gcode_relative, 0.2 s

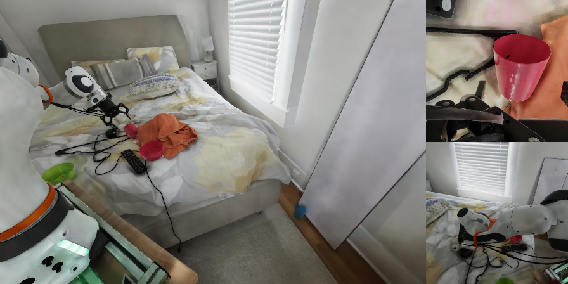R 512 -504 68, -31 -21 -93, -34 -89 31, 87. Camera -425 -42 527, 46 -67 -59, -86 -51 -8

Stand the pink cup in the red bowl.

G91 G1 X-0.8 Y-6.7 Z-19.5 A-0.2 B-0.6 C0.0 S86.8
